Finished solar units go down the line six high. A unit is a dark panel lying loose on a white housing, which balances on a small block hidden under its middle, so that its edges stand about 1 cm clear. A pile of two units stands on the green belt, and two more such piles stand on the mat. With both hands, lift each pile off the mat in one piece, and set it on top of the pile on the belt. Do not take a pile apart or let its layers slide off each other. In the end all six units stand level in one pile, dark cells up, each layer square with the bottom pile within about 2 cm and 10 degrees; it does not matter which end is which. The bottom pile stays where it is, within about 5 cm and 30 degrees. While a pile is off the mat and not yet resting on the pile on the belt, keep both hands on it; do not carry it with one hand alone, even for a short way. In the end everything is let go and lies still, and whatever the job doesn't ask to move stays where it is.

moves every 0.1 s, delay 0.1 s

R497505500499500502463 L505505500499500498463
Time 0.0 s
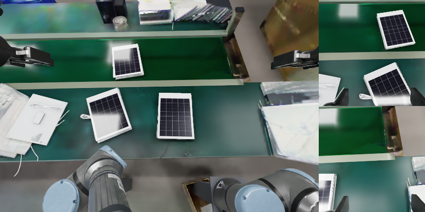C565 R596587320502588547600499498087 L412588326502588548600498500087

R494509500499499503463 L510509499498501497463
R485523500496498508463 L525523499496502492463
R478536500494497512490 L538535498494503488490
R468551499492496517472 L555551497492505483473
R461563499490495521487 L568562496490506480488
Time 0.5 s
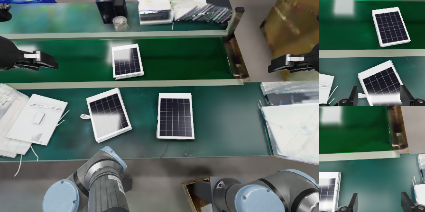C565 R593592320497589545600504499057 L417592326507589545600493498056

R456570498489494524500 L576570495488507477500
R454575498488494526500 L582574495487507476500
R452577498488494527500 L584576494487507475500
R452578498488494527500 L585577494487507475500
R451578497488494527500 L585577494487507474500
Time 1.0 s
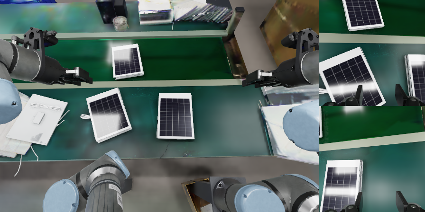C565 R580612320472590534596529503051 L439613324531589533595469494050

R451577497488494527500 L586577494487508474500
R452577497488494527500 L586577494487508474500
R452577497488494527500 L586577493486508474500
R452577497488494527500 L586577493486508474500
R452577496488494527500 L586577493486507475500
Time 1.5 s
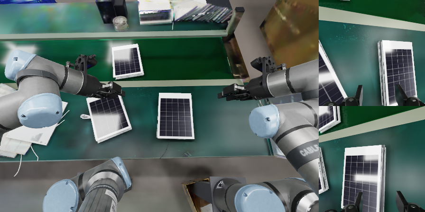C565 R566636320446582521584554504051 L465636323556581518583444492050

R454574496488494526500 L583574493487507476500
R456571496489494525500 L580571493488507477500
R461562496490495522500 L570562493489506479500
R466554496491495519500 L561554493490505482500
R474541497493496515500 L546541494493504486500
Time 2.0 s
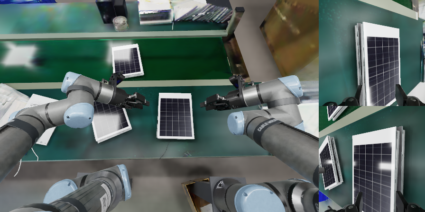C565 R552658320425566508566575501051 L489657322575566504566425496050

R481530497495497511500 L534531496494503490500
R488519498497498507500 L522519497497502493500
R493511498498499504500 L513511498498501496500
R496506499 L507506499
R498503499 L503503499
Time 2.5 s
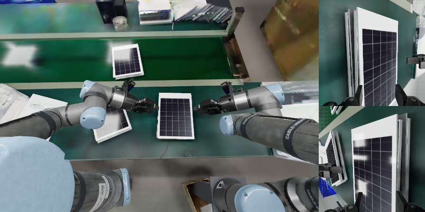C565 R547666319419558503558582499051 L498666321582558498558418498050

R499502499 L502502500
hold
hold
hold
hold
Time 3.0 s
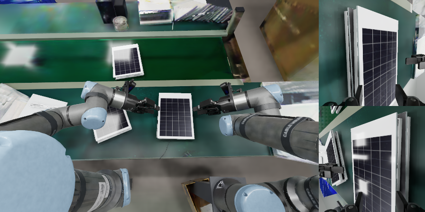C565 R546667319418557502557582498051 L499667321582557498557418498050

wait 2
R500507500 L501507500
R501514500 L503515501
R501524500 L503525501
R500532500 L503533501
R499535500 L504535501
R497535500 L504536500
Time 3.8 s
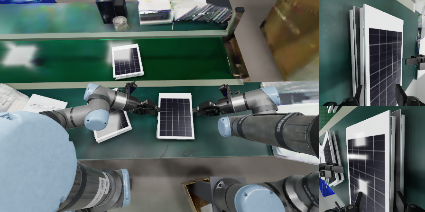C565 R546672319418557502557582498051 L500672321582557498557418498050

R496530500 L505530500
R494524500 L506524500
R493517500 L507517499
R492511501 L508511499
R491507501 L510506499
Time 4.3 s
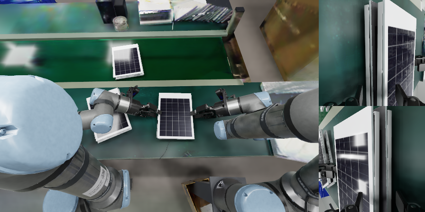C565 R545680319418557502557582498051 L501680321582557498557418498050

R490504501 L511503500
R490502501 L511502500
R490501500 L510501500
R492501500 L508501500
R494501500 L506501500
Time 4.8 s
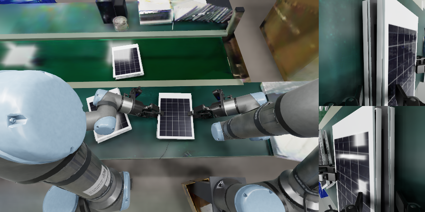C565 R542681319418557502557582498051 L505682321582557497557418498050

R497501500 L504500501
R498501500 L502500501
hold
hold
hold
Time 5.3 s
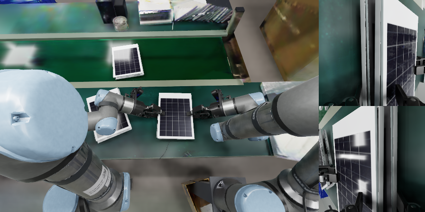C565 R541681319418557502557582498051 L506682320582557497557418498050

hold
hold
R500500501500500500460 L500500501500500500460
R501500501500500500460 L500500500500500500460
R501500501500500500460 L500500500500500500460
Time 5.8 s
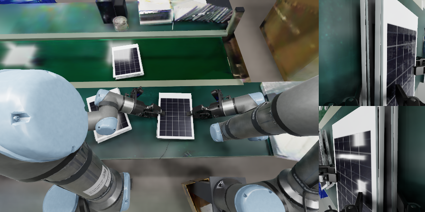C565 R541682319418557502557582498051 L506682321582557497557418498050

R501499501 L500499500
R499493500500500501460 L499495499500500500460
R499489500500500501460 L499490499500500500460
R499477501501500501460 L499478500500500500460
R499466501 L499468500
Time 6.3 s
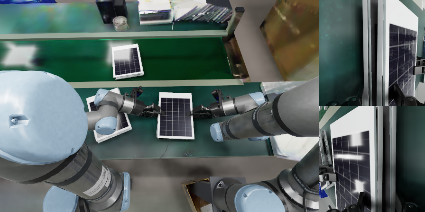C565 R541681319418558502558582498046 L505681321582557497557418498045

R493462509 L492464508
R486461518500499500490 L485463515500499500490
R471468535500497500490 L471470531500497500490
R459476550500496500490 L459477544500496500490
R448483563500495500490 L448485556500495500490
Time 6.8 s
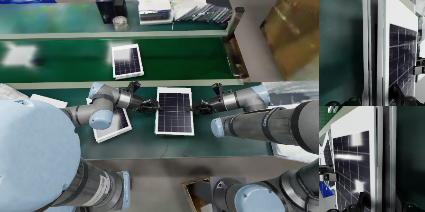C565 R538671323418557502557582499046 L502671324582557498557418499045

R441488572500495500490 L441490564500495500490
R436492577500495500490 L436493569500495500490
R433494580500495500490 L434495572500495500490
R432494581500494500490 L432495573500494500490
R431495582500494500490 L432496573500494500490
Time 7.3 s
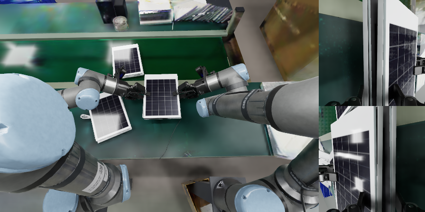C565 R521668344418557497557582502046 L485668344582557503557418502045

R431495582500494500490 L432496573500494500490
R431495582500494500490 L432496574500494500490
R431495582500494500490 L432496574500495500490
R431495582500494500490 L432496574500495500490
R431496581500494500490 L432496574500495500490
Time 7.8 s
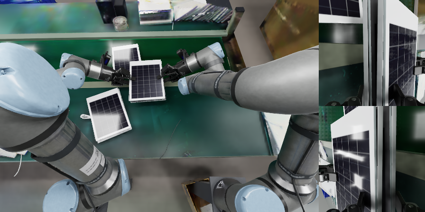C565 R501667369418557492557582505046 L465667366582557508557418505045

R431496581500494500490 L433496574500494500490
R433496579500495500490 L435496572500494500490
R435496577500495500490 L437497570500494500490
R442496567500495500490 L444497561500495500490
R449497559500496500490 L451497554500496500490
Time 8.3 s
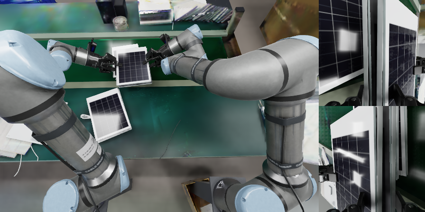C565 R481665394419557488557582508046 L445666389581557513557418508045

R461497545500497500490 L463498541500497500490
R470498533 L472498530
R481498521 L482499519
R488499512 L490499511
R493499506 L495500506
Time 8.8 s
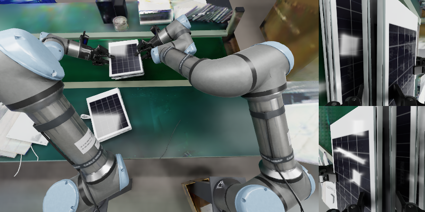C565 R470665407420558485557582510046 L434665401580557515557418510045

R496500503 L498500502
R497500501
hold
hold
hold
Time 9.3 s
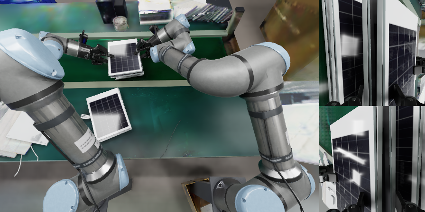C565 R469665408420558485557582510046 L433665402580557515557418510045

hold
R499501504 L500502504
R498503508 L499504508
R497507519 L497509519
R496512529 L496514529
R495516535 L495519535
R495520538 L495522538
R496522532 L496524532
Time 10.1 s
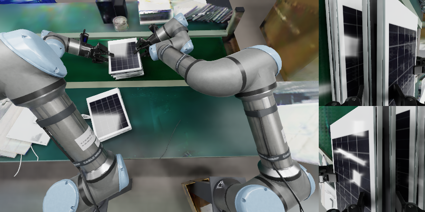C565 R467668414420558485557582510046 L432668408580557515557418510045

R497522526 L497525526
R498519518 L498521517
R499515511 L499518510
R499510506 L499512506
R500505503 L500508503
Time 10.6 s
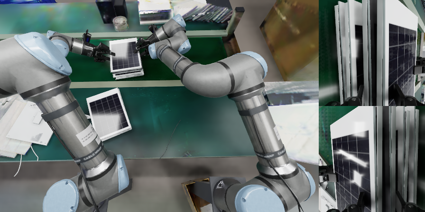C565 R466674421420558485557582510046 L431674415580557515556418510045

R500502502 L500504501
L501502500
L500501500
hold
hold
R501498500500499501514 L500501500499500500514
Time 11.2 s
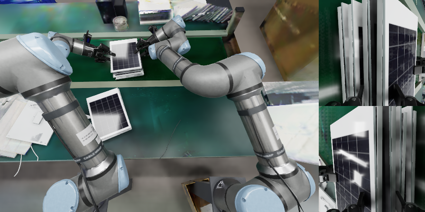C565 R466675422420558485557582510046 L431676416580557515556418510045

R501498500500499501505 L500500499499500500506
R505498501500499501505 L496500499499500500506
R509497501500500500505 L491499498500500500506
R515489500500500500505 L485490495500500500506
R522481499500500499495 L480480492
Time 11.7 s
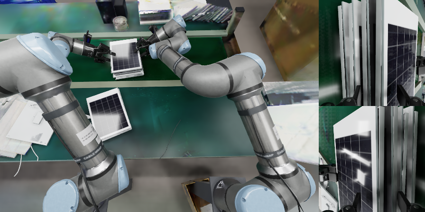C565 R467675422419557484556582511054 L431676416581557515556418511052

R521462491 L482461484
R519447484 L485443478
R512448468500499499500 L488444462500498500500
R505454454500498500500 L490451448
R496472436500497500500 L489469428500496500500
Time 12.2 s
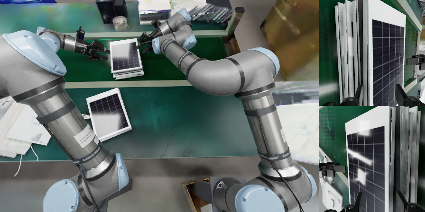C565 R472663419419557484556582511051 L426665410581557515556418511050

R488488421500495500500 L487484413500495500500
R484500411500494499500 L486497402500494500500
R481507405500494499500 L485504395501493500500
R480511401500494499500 L485508392501493500500
R480513400500494499500 L485510390501493500500
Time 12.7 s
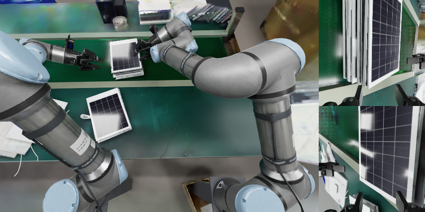C565 R469659396420557480555582514051 L422660385580557519555418514050

R480514399500494499500 L485511389500493500500
R480515399500493499500 L485512389500493500500
R480515399500493499500 L486512389500493500500
R480515399500493499500 L486512389500493500500
R481514403500494499500 L487511394500493500500
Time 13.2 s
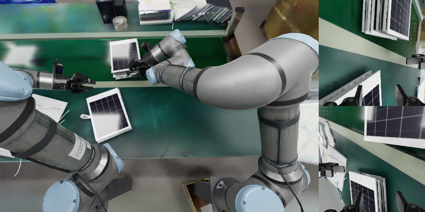C565 R462662367422557474554582518051 L416663352578557525554418518050

R482513407500494500500 L488511398500494500500
R485512418500495500500 L490509411500494500500
R487511429500496500500 L492508423500495500500
R491508446500497499500 L494506442500496500500
R493507459 L496505457
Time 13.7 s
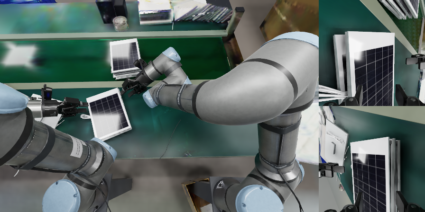C565 R456666341423557470552582521051 L412666323576557530553418521050

R496505474 L498503472
R498503484 L499502484
R500502492 L500501491
R500502496 L500500496
R501502498 L500500498
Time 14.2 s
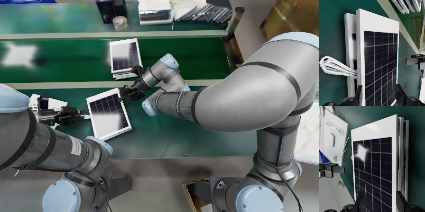C565 R455667333424557468553582522051 L411667315576557531553418522050

R501502498
R501502499
hold
hold
hold
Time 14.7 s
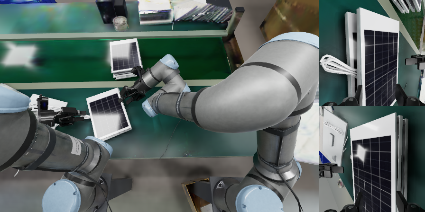C565 R455667332424557469553582522051 L411667314576557531553418522050

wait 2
R499505499 L501507499
R499510498 L501513499
R499521498 L502523499
R499531498 L502532499
R498536498 L503535500
R497537498 L503536501
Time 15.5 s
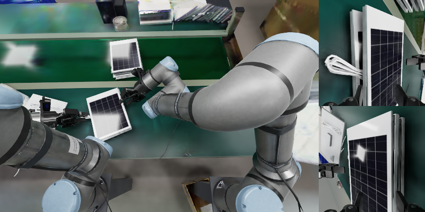C565 R455671332424557469553582522051 L412672314576557531553418522050

R496532498 L505530502
R495526497 L506525502
R493519497 L507517503
R492512497 L508511503
R490508497 L509506504
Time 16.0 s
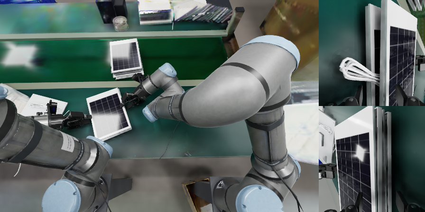C565 R453679331424557469553582522051 L413680314576557531553418522050

R490505496 L510503505
R490503496 L510502505
R490502496 L510501504
R492502497 L508501503
R494502498 L506501503
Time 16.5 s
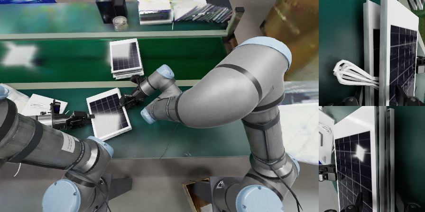C565 R451681330424557469553582522051 L416681316576557531553418522050

R496502499 L504501502
R497502500 L502501501
R498502500
hold
hold
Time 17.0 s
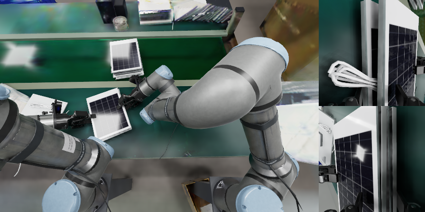C565 R450681330424557469553582522051 L417682316576557531553418522050

hold
hold
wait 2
R501499500500499500460 L500500500500500500460
R501499500500499500460 L500499500500500500460
R501499500500499500460 L500499500500500500460
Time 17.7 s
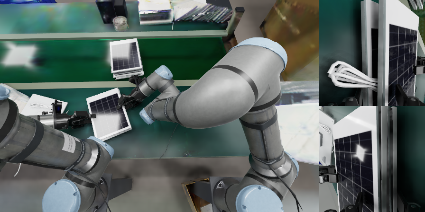C565 R449681330424557469553582522051 L417682316576557531553418522050

hold
R499494500500500501460 L500495500500500500460
R499490500500500500460 L500491500500500500460
R499478500500500500460 L500479500500500500460
R499468500 L500469500
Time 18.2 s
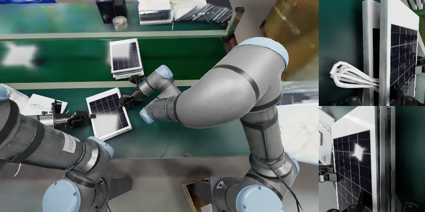C565 R450681330425557468553582522046 L417681316576557531553418522045

R500452501 L500453502
R500440502 L500441503
R503438513501501500490 L503438515
R505439524501502501490 L505440527501502500490
R510452544501504501490 L509453548501503500490
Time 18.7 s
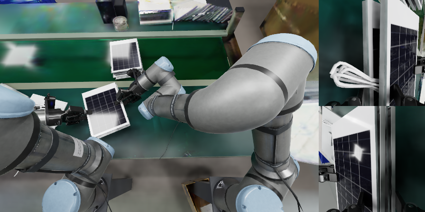C565 R450667331425558468553582522046 L417668317576557531553418522045

R513464560500505501490 L512465566501505500490
R517475574500506500490 L515476581500506500490
R519483583500507500490 L517484591500507500490
R520489587500507500490 L518489596500507501490
R521492590500507500490 L519492599500507501490
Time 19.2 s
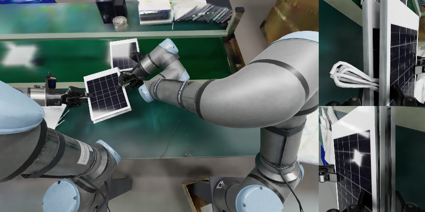C565 R454657349423557472554582519046 L420657336577557528553418520045

R521493591500507500490 L520493600500507500490
R522494592500507500490 L520494601500507500490
R522494592500507500490 L521494602501507500490
R522494592500507500490 L521494602501507500490
R521495589500507500490 L520495598501507500490
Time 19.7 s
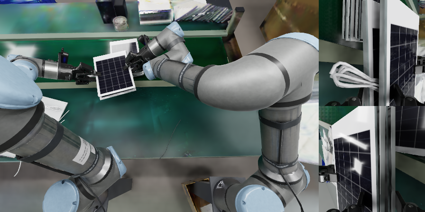C565 R460655376421557478555582515046 L426655366579557522555418516045

R520495585500507500490 L519495594500507500490
R517496575500506500490 L517496582500506500490
R515496565500505500490 L515496572500506500490
R511497549500504500490 L512497555500504500490
R508498537500503500490 L509498541500503500490
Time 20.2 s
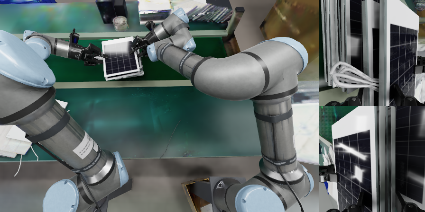C565 R466653400420557483556582512046 L431654393580557517556418512045

R505499523 L506498526
R503500514 L504499515
R501500507 L503499508
R500500503 L502499504
L501499502
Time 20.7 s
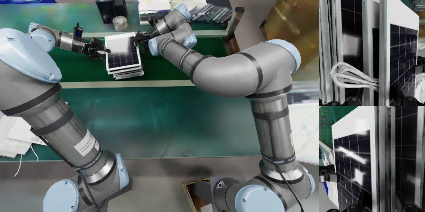C565 R468653407420557485556582511046 L433653400581557515556418511045

L501500502
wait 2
R498502505 L500501506
R497504509 L499503510
R495509521 L496508522
R494514531500501500490 L494513532501501500490
R493519537 L493519539
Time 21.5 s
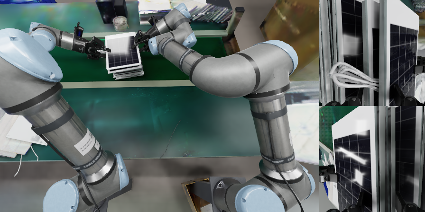C565 R468653410420557485557582510046 L432654403581557515556418511045

R493523540 L493523541
R494525534 L494525536
R495526528 L495525529
R497523518 L497522520
R498519511 L498518512
